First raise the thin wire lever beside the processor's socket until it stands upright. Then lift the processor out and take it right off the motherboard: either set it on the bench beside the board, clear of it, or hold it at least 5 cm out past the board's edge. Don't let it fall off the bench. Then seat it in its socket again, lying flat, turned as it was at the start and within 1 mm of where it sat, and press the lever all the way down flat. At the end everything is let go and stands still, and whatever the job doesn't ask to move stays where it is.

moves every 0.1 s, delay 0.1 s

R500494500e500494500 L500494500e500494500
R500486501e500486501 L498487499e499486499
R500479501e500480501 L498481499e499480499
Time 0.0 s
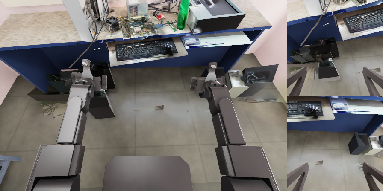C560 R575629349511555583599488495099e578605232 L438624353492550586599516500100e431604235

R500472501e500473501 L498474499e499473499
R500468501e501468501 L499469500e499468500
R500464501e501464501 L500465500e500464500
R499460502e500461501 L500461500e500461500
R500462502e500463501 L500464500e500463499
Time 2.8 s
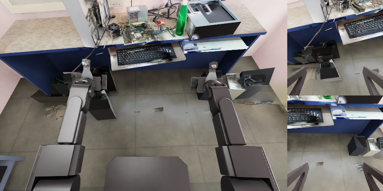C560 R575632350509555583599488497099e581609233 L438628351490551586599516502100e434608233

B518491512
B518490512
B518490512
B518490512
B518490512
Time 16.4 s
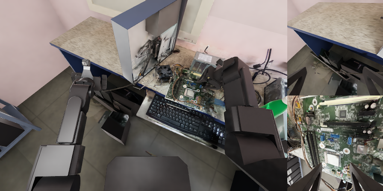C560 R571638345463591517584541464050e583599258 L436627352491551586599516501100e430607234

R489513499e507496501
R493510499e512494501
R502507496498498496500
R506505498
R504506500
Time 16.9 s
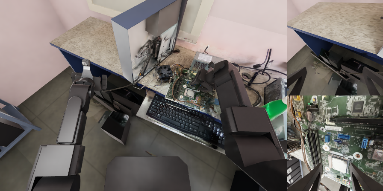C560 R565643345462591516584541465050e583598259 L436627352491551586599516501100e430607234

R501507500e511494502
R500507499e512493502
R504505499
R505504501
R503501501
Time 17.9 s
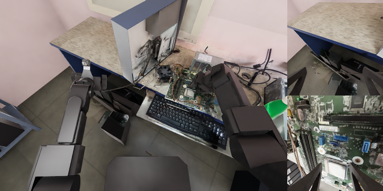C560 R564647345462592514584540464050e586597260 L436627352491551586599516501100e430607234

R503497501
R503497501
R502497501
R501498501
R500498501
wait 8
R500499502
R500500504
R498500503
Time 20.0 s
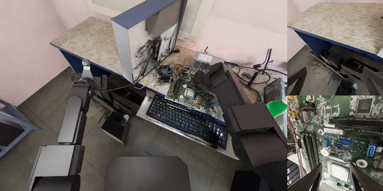C560 R563647346462591515585540466050e588595261 L436627352491551586599516501100e430607234

R502501499
R502501499
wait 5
R503500497
R506499496
R508499495
R510497497
R508498497e514493497
R507498497e515493498
R505501496
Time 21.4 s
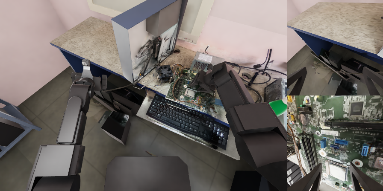C560 R566647346462591515584540464050e590594261 L436627352491551586599516501100e430607234

R497500499
R494500499
R494499499
R494499499
R494499499
R494499498
R494499499
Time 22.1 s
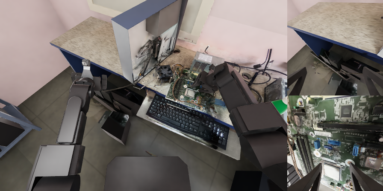C560 R568647346464592515585539464050e593593261 L436627352491551586599516501100e430607234

R495499499
R496499499
R498499499
hold
R499498500
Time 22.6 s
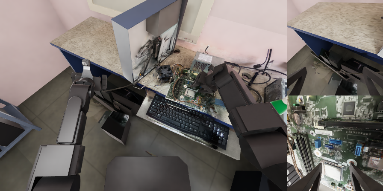C560 R567648345464592515585539464050e592594261 L436627352491551586599516501100e430607234

R499498500
R499498500
R500498500
R500498501
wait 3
R498498500
R495498501
R495498501
R496498501
R500497501e506495502
R501497501e506495502
R502498500
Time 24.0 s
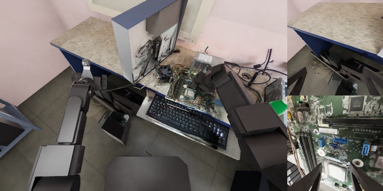C560 R564648345462591515584541464050e592594261 L436627352491551586599516501100e430607234

R504499501
R504498501
R503498500
R502499500
hold
R502499500
R502499500
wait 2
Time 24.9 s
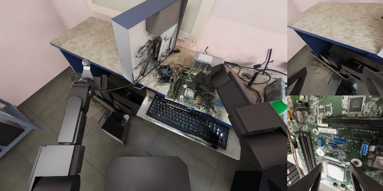C560 R565648345463592515585540465050e593593261 L436627352491551586599516501100e430607234

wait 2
R500498501
R500497502
R498498502
R497498502
R497499501e504495503
R497499501e504495502
R500498501
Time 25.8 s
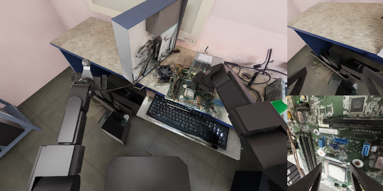C560 R564647346463592515585540465050e593593262 L436627352491551586599516501100e430607234

R499498500
R498499500
R498499500
R499498500
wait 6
R498498501
R497499501
R497498501
R496496501
R495494502
R494492502e505494504
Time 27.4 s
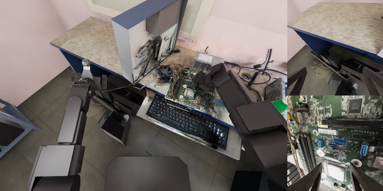C560 R565647346463592515584539464050e594592263 L436627352491551586599516501100e430607234

R492488503e507492505
R495485504
R495483505
R494482505
R492484505
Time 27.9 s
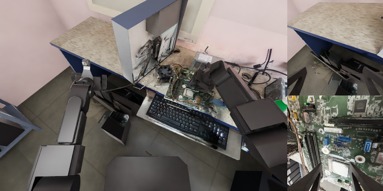C560 R562643346463592514584540464050e595590264 L436627352491551586599516501100e430607234

R492484505
R490485505e505491508
R489486506e506490509
R492487505
R494488506
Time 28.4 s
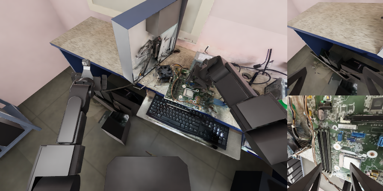C560 R557638348462592514584540464050e595588267 L436627352491551586599516501100e430607234

R493492505
R491493504
R489494504e501493508
R487495504e501492508
R493495503
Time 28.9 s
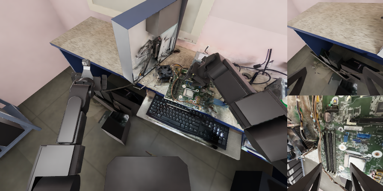C560 R554637349463592514584540464050e595587269 L436627352491551586599516501100e430607234

R498496504
R496498503
R495498503
R495498503
R495499501e502494504
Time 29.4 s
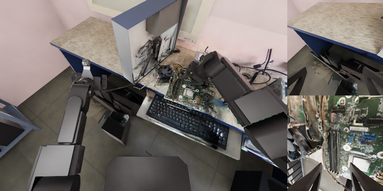C560 R552636350463592515585540465050e595586271 L436627352491551586599516501100e430607234

R497500501e503494504
hold
R506499501
R505499501
R503499500
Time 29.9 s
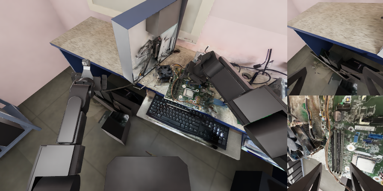C560 R551636351463592515585540465050e595585272 L436627352491551586599516501100e430607234

hold
hold
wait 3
R512500495
R524502490
R530505487
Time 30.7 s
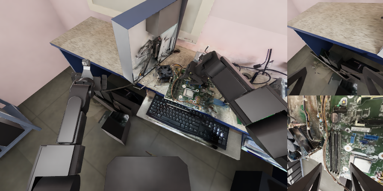C560 R555636350464592515585539466050e597585271 L435627352491551586599516501100e430607234

R524509485
R509505490
R504505495
R503507498
R507511495
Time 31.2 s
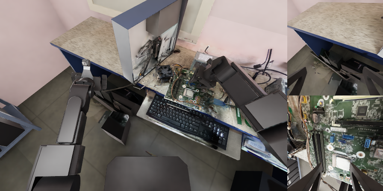C560 R562639347464592516586539467050e602584267 L436627352491551586599516501100e430607234

R508513493e505498495
R505512494e503498497
R503510497
R497509497
R495508497
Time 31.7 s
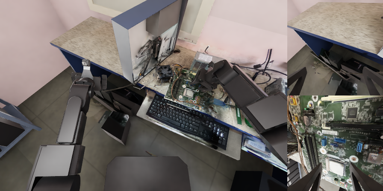C560 R566644346464592516585539465050e603584266 L436627352491551586599516501100e430607234

R493507498
R491508499
R491506498
R493503497
R494501497
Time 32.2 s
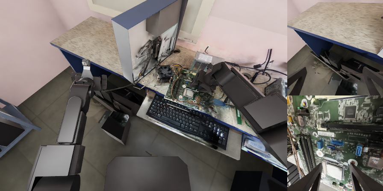C560 R566646346464592515585539464050e602584266 L436627352491551586599516501100e430607234

R494501497
R494501498
R494500498
R494500499
R496499499
R498499499
hold
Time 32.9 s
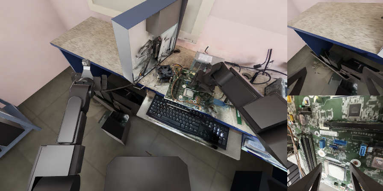C560 R564646346464592515585540465050e602585266 L436627352491551586599516501100e430607234

hold
R499501498
R498502497
R498502498
R497501499
R497499500
R497499501
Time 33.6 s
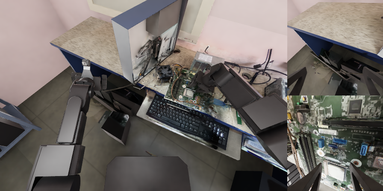C560 R564647346463592515585540465050e601585266 L436627352491551586599516501100e430607234

R498499501
R498499501
R499498501
hold
hold
R499498501
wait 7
R499498500
R498497500
R497494501
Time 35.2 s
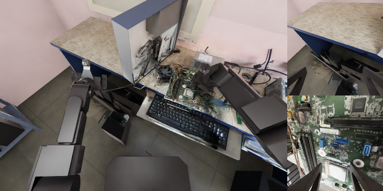C560 R563647346463592515585540465050e601585266 L436627352491551586599516501100e430607234

R497492501
R496489502
R495486503
R494483504
R492481505
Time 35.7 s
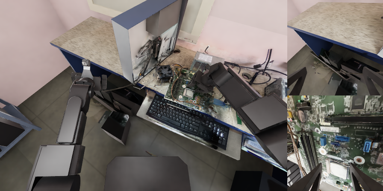C560 R562646345464592514584539462050e601585267 L436627352491551586599516501100e430607234

R491481507502498501500
R490481508502498501500
R490483508
R488484507
R488486506
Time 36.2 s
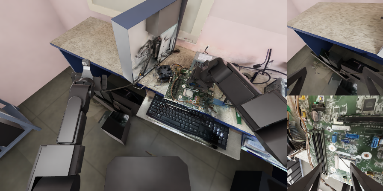C560 R559641347463592514584540464050e600585268 L436627352491551586599516501100e430607234

R489488506
R490489506
R491490506
R491491506
R492492506
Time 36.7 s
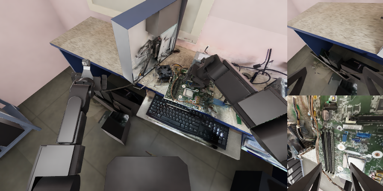C560 R554638349463592514584540464050e598584271 L436627352491551586599516501100e430607234

R495493505
R496494504
R497495504
R496495504e501494506
R496495505e501493506
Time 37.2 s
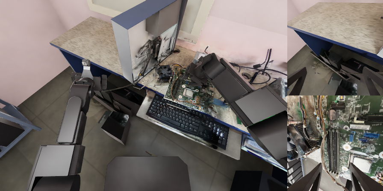C560 R551637349462592514584540465050e596584272 L436627352491551586599516501100e430607234

R500495504
R503496503
R503496503
R503496503
R503496503
R503496503
R503496503
R502496502
R501497502
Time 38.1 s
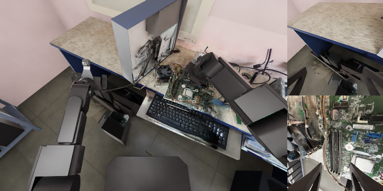C560 R550637350463592514585540465050e596583273 L436627352491551586599516501100e430607234

R501497501
R501497501
R501498501
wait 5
R500499492500501496500
R501499484499501493500
R500501476499498488500
R502507471497498485500
R505514473495498484500
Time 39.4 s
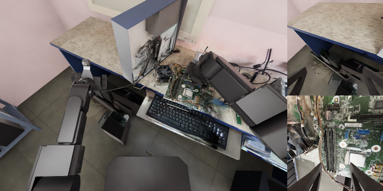C560 R553636345478597514589526462050e597583274 L436627352491551586599516501100e430607234

R508515481496498485500
R506510488497499490500
R507508492498499492500
R509508496498500492500e501491508
R509510494497500492500e501491509
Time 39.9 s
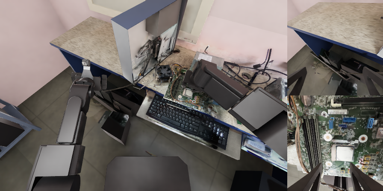C560 R555641340494599510592509462050e597582275 L436627352491551586599516501100e430607234

R508507496498500494500
R506507496499500496500
R504509496498500497500
R503510495498500497500
R503510496498501497500
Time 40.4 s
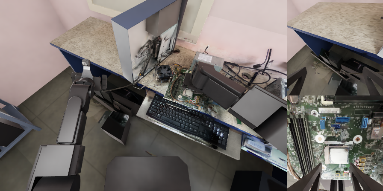C560 R558645339502600507592501462050e597580277 L436627352491551586599516501100e430607234

R500510496
R498508496
R496505495
R497504496
R497504496e499498502
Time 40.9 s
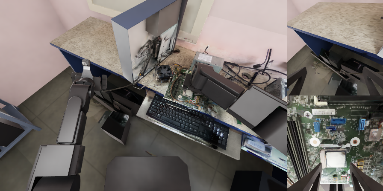C560 R559646339503600506592500461050e597580277 L436627352491551586599516501100e430607234

R497504496e499498502
R499502496
hold
R499501498
hold
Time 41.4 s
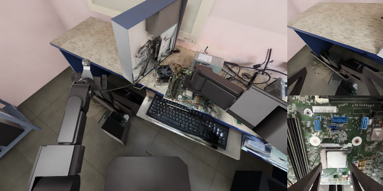C560 R559647338504600506592499462050e596580278 L436627352491551586599516501100e430607234

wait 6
R499500500
R500502500
R500502500
R501502500
R500502501
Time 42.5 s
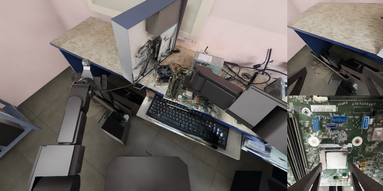C560 R559648338504600506592499462050e596580278 L436627352491551586599516501100e430607234

R500503500
hold
hold
hold
hold
hold
